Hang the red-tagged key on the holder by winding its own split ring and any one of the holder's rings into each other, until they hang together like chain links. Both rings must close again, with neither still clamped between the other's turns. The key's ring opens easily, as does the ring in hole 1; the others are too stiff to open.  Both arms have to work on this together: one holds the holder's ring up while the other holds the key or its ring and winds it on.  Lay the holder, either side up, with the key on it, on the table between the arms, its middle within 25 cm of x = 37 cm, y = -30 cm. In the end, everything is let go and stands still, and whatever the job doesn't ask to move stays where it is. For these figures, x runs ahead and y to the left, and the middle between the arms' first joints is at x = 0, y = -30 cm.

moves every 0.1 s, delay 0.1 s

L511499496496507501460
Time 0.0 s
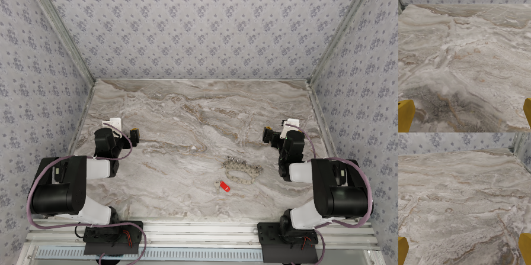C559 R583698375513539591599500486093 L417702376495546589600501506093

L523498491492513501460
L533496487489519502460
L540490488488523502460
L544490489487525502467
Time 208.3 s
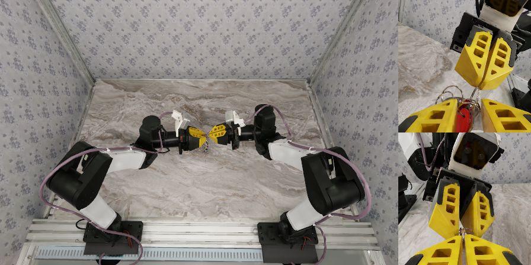C559 R506669349400510499499502600002 L505673350599509513516458411018

L499505493500505502500
L499505494500504502500
L499505495499504502500
L499505495499503502500
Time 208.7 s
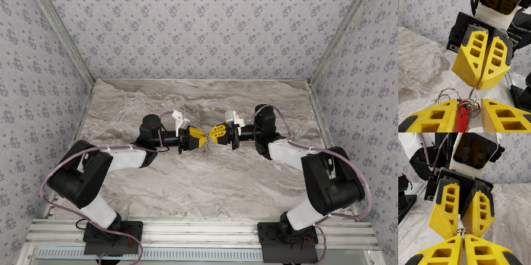C559 R506669349400510499499502600002 L505673350599509511514459410018

L499504496499503502500
L499504496
L499503497
L499503497
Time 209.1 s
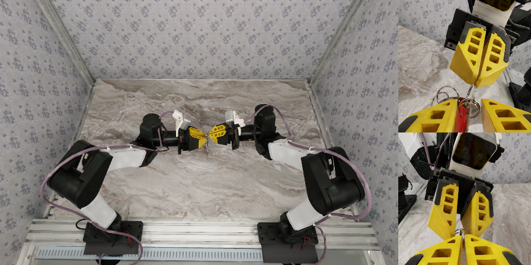C559 R506669349400510499499503600002 L505673349599510508512460409018

L499503497
L499502498
L499502498
hold
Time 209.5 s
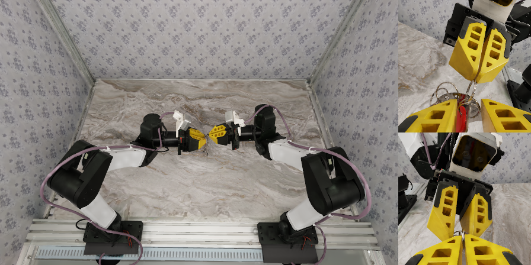C559 R506669349400510498499503600002 L505674348599512507511458410018

hold
hold
hold
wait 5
R500499502
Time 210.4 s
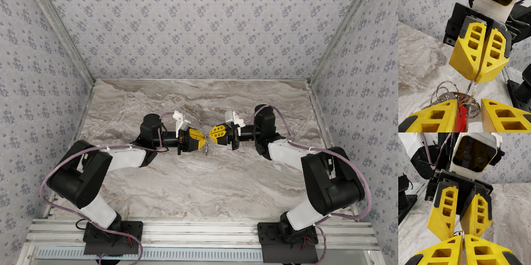C559 R506669349400510498498503600002 L505674348599512507511458410018

R501499502
R501499502
R501499502
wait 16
L500500500507501500500
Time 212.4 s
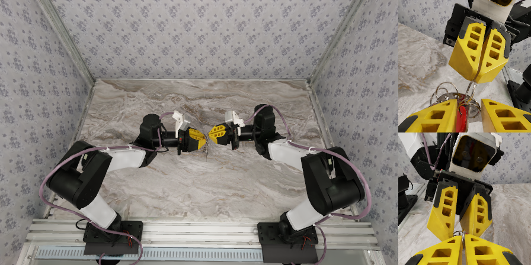C559 R506668349400510498498503600002 L505674348599511508512459409018

L501500500514501501500
L500500500520502502500
L500501500524502502500
L500501500527502502500
L500501500528503503500
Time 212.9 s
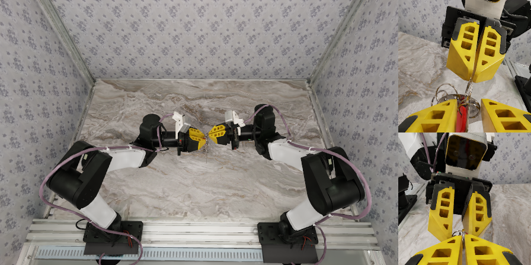C559 R506668349400510498498502600002 L505674348599511508511474404018

L500501500528503503500
L500501500528503503500
L501501499528503503500
L501501499528503503500
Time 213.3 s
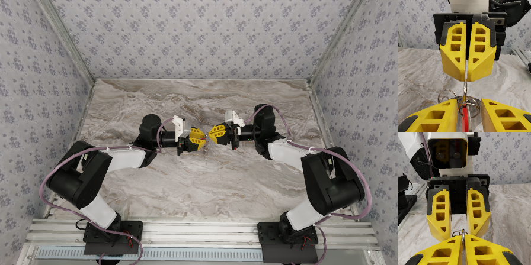C559 R506668349400510498498502600002 L505674349599511509509499400018

L500501499527503503500
L500501499527503503500
L500501499528503503500
L500501498528504503500
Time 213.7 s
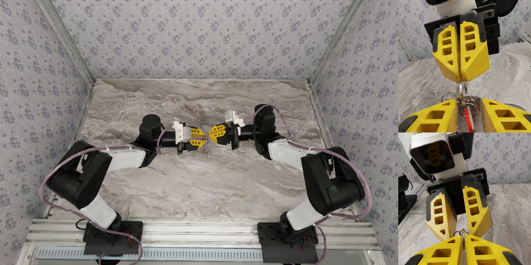C559 R506668349400510498498502600002 L505674349599511509507524403018

L500500498528504503500
L501500498527504503500
L501501498520503502500
L501501498513502502500
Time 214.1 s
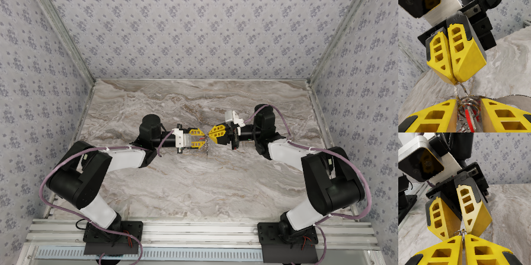C559 R506668349400510498498502600002 L505674349599510510504547412018

L501501497507502501500
L501501497504502501500
L501501497502502500500
L501501497
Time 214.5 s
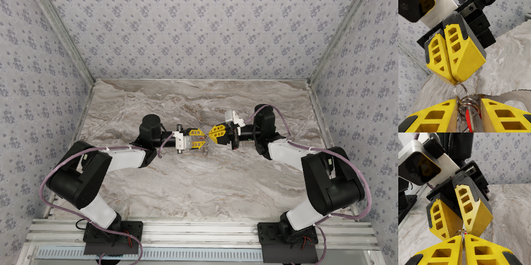C559 R506668349400510498498502600002 L505674350599510510503554416018

L501501497
L501501497
L501501497
L501501497
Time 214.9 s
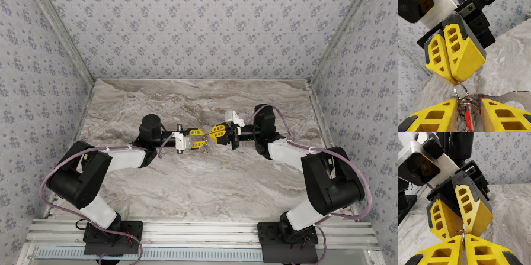C559 R506668349400510498498502600002 L505674350599510510503555416018

L501501497
L501501497
L501501497
L501501498
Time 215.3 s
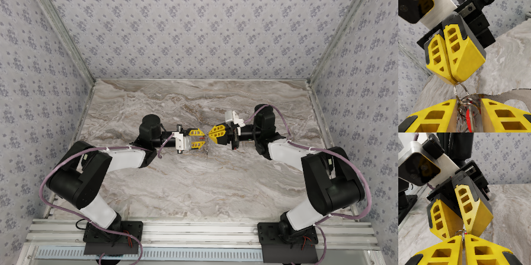C559 R506668349400510498498502600002 L505674349599510510503555417018

L501501498
L501501498
L501501498
L501501498
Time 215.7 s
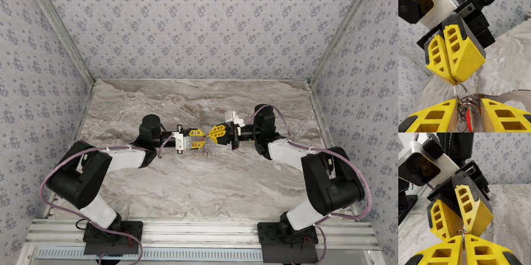C559 R506668349400510498498502600002 L505674349599510510503555417018

hold
hold
hold
hold
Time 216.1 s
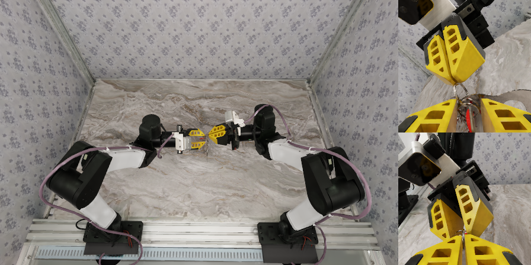C559 R506668349400509497498503600002 L505674349599510509502555417018

hold
hold
hold
hold
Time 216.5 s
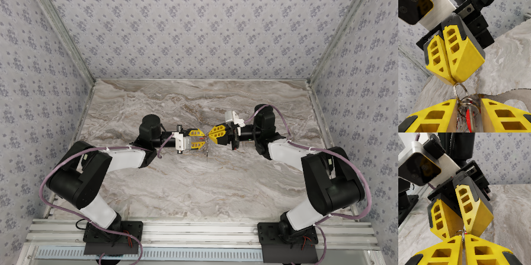C559 R506668349400509497497503600002 L505674349599510509502555417018

hold
hold
hold
hold
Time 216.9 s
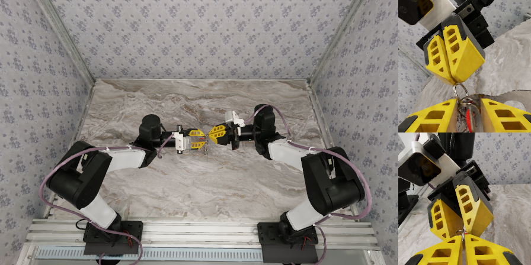C559 R506668349400509497497503600002 L505674349599510509502555417018

hold
hold
hold
hold
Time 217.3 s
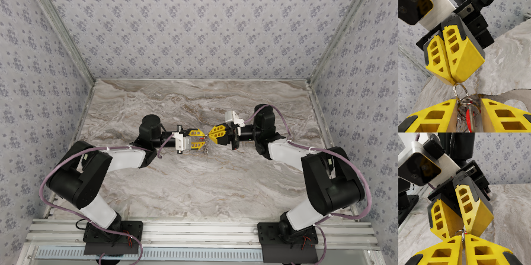C559 R506668349400510497498503600002 L505674349599510509502555417018

hold
hold
hold
hold
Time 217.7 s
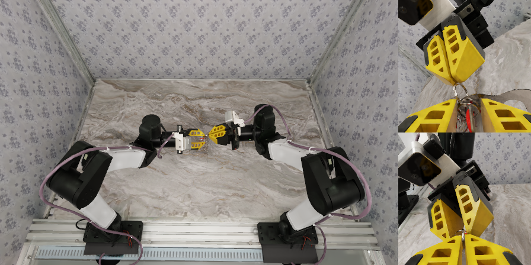C559 R506668349400510497498503600002 L505674349599510509502555417018

hold
hold
hold
hold
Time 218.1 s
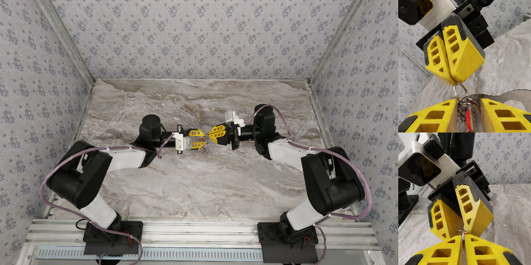C559 R506668349400510497498503600002 L505674349599510509502555417018

hold
hold
hold
hold
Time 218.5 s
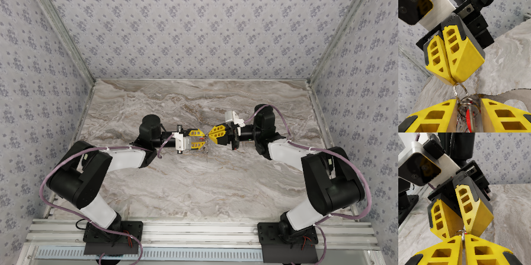C559 R506668349400510497498503600002 L505674349599510509502555417018

hold
hold
hold
hold
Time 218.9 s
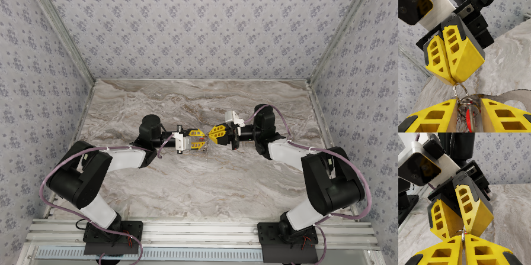C559 R506668349400510497498503600002 L505674349599510509502555417018

hold
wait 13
L500500500500500501514
L500500500500500501512
L499499501500500500506
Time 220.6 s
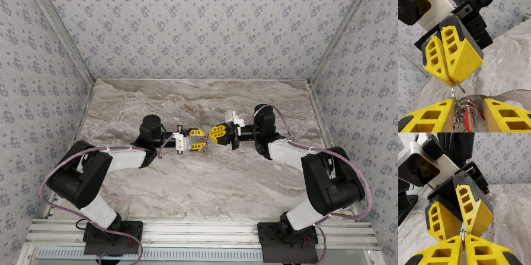C559 R506668349400510498498503600002 L505674348599510508501554416027

L498498504
L498498503
L498498503
L498498504
L498498505
L495498505498499500500
L492498504494498499500
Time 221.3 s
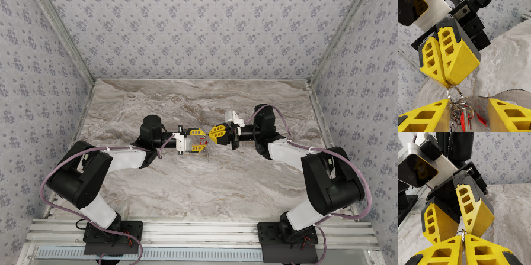C559 R506668349400510498498503600002 L505674348599511508501554416030

L489498504491498499500
L491498503478497498500
L492498503466495497500
L493498504456493497500
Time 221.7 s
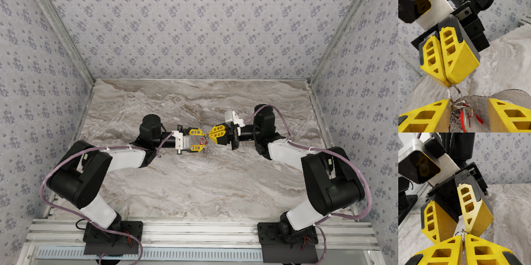C559 R506668349400510498498503600002 L505674347599510506500545411030

L493498505451492497500
L493498506448491497500
L493498506447491496500
L493498506446491496500
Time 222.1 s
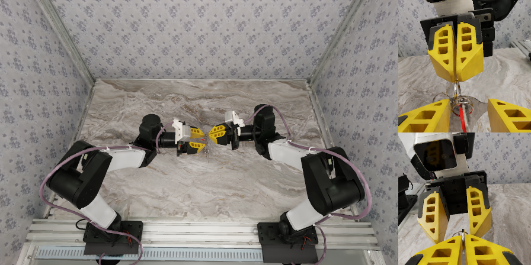C559 R506669349401510498498503600002 L505674347599511505504504400030

L494498506446491496500
L494498506460492497500
L494498506475493498500
L494498507487494499500
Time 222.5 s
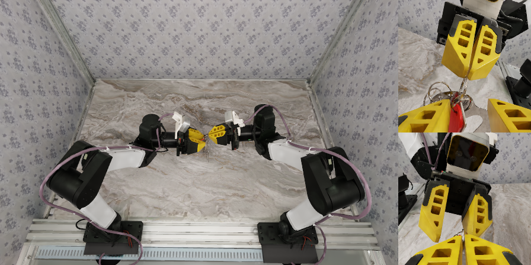C559 R506669349401510498498503600002 L505674347599511504508461408030

L494498507493495500500
L494498507496495500500
L494498507498495500500
L494497507499495500500
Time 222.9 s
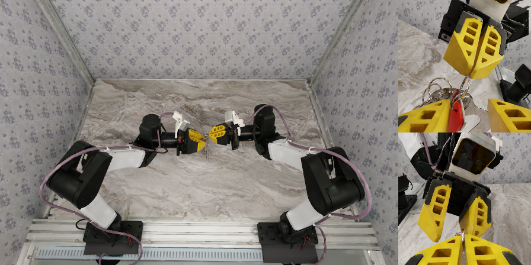C559 R506669349401510498499503600002 L504675347599511504509453412030

L495496506500496500500
L496497505501496500500
L498498504501497500500
L499501503
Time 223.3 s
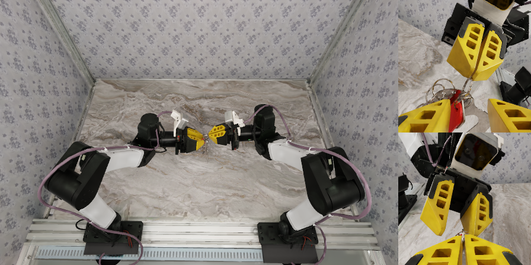C559 R506669349401510498499503600002 L503673348599511506510452413030

L499502502
L499502501
hold
hold
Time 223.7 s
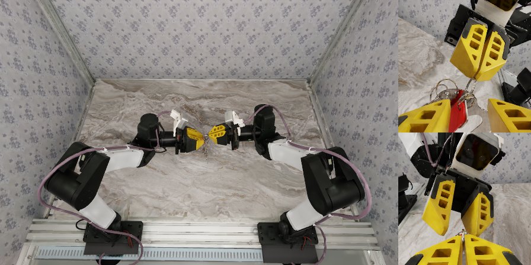C559 R506669349401510498499503600002 L503674348599511507512452413030

hold
hold
hold
hold
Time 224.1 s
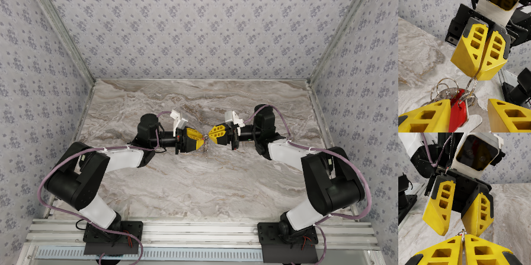C559 R506669349401510498499503600002 L503674348599511508512452413030

hold
hold
hold
hold
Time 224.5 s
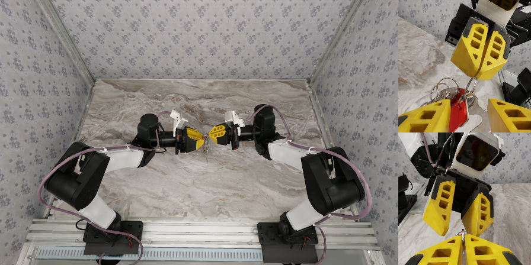C559 R506669349401510498499503600002 L503674348599511508512452413030

hold
hold
hold
hold
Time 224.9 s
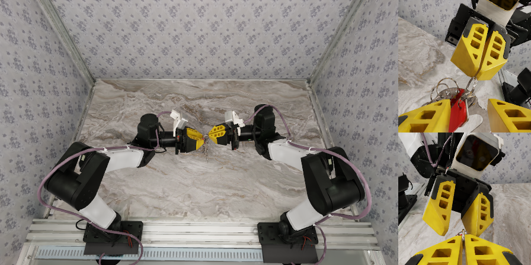C559 R506669349401510498499503600002 L503674348599511508512452413030

hold
hold
hold
hold
hold
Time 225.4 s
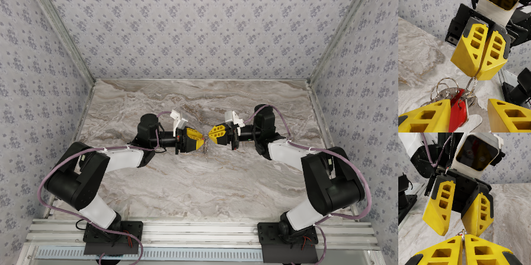C559 R506669349401510498499503600002 L503674348599511508512452413030

hold
hold
hold
hold
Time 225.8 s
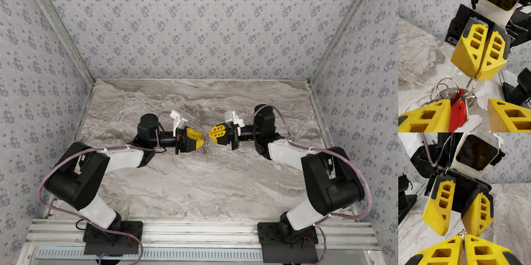C559 R506669349401510498499503600002 L503674348599511508512452413030

hold
hold
hold
hold
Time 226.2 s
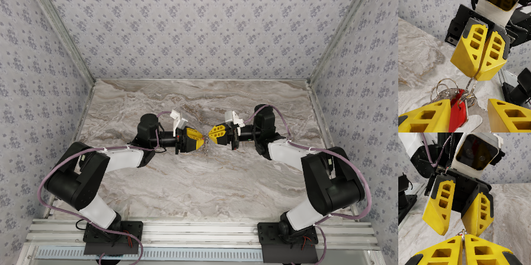C559 R506669349401510498499503600002 L503674348599511508512452413030

hold
hold
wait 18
L499500500499496500500
L497500499498492499500
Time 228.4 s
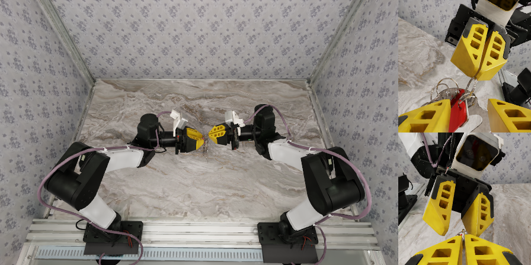C559 R506668349400510498498503600002 L503674348599511508512452413030

L497499499497489499500
L498494499498488498500
L500490500499487497500
L503491499499487497500
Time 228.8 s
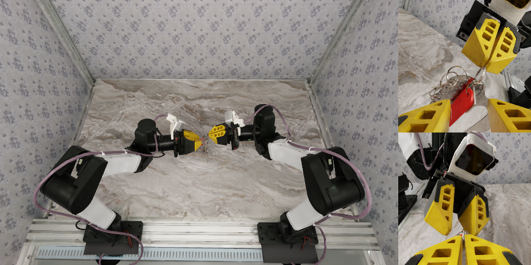C559 R506668349400510498498503600002 L501676348598512518522448417030

L504492499498487498500
L504492501498487498500
L503492501498486497500
L502494501497486498500
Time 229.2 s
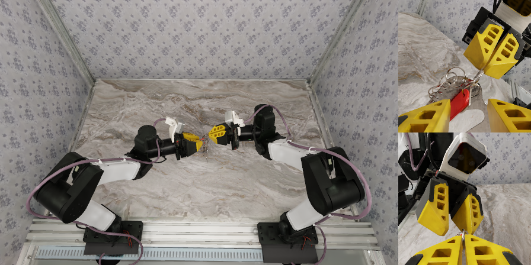C559 R506668349400510498498503600002 L501675348595513530532446422030

L502495501498490498500
L502493502500493498500
L502494502500496498500
L503495499
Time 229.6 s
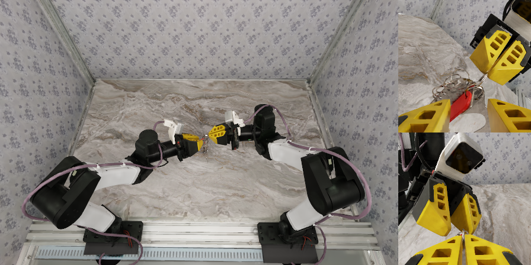C559 R506668349400510498498503600002 L501675349591513539539444427030

L504494497
L504494496
L503494496
L502495498
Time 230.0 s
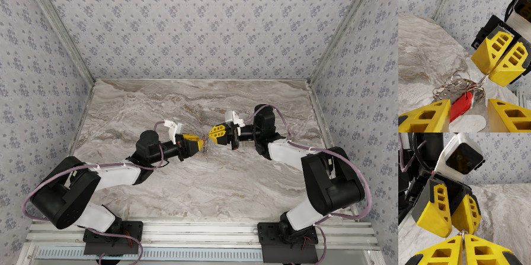C559 R506668349400510498498503600002 L501675348591513540540443428030

L501496499
L501498499
hold
hold
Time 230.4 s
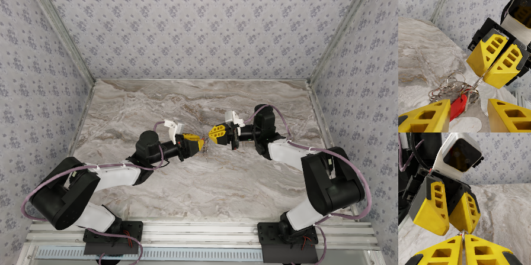C559 R506668349400510498498503600002 L502674348591511540539444427030

hold
L501500501
L502500501
L504500502
L505500502
L505500504
L505500505
L506500506
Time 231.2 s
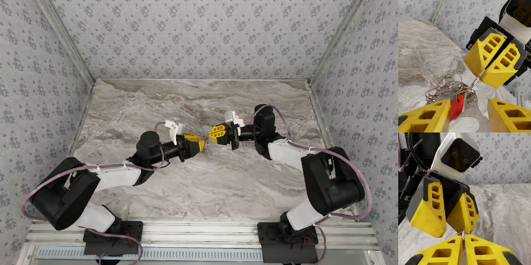C559 R506668349400510498498503600002 L502674348591511540539444427030

L507500507
L507500507
L506500508
L505500508
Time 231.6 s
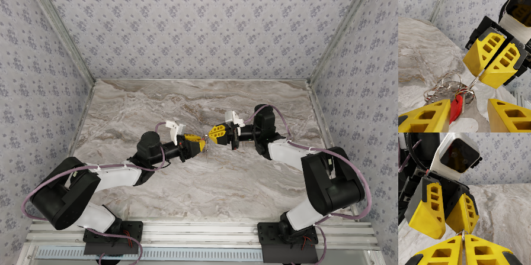C559 R506668349400510498498503600002 L503674347591511540539444427030

L505500507
L505500507
L505500507
L504500506
L502500503
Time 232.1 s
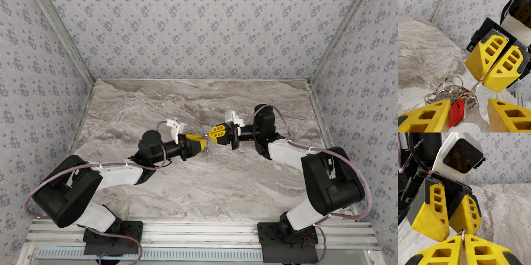C559 R506668349400510498498503600002 L504674349591511540539444427030

hold
hold
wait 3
L500500500500500500495
L500500500500500500495
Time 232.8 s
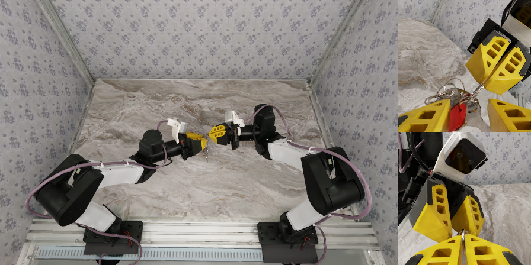C559 R506668349400510498498503600002 L504674349591511540539444427029

L500500500500500500495
L500500500500500500495
L500500500500500500495
L500500500500500500495
